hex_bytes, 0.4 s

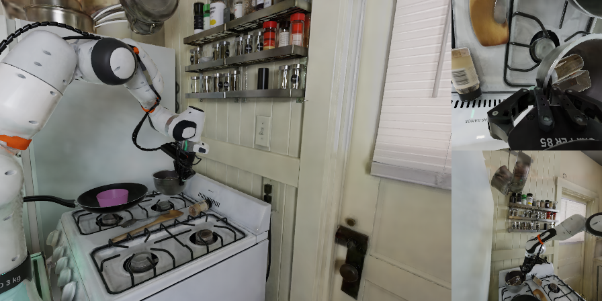R -192 349 1064, -22 96 18, -72 -28 64, 10. Camera 475, 1 18 98, 100 -3 0

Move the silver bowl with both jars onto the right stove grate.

81B8076B87BC7F3808FFF
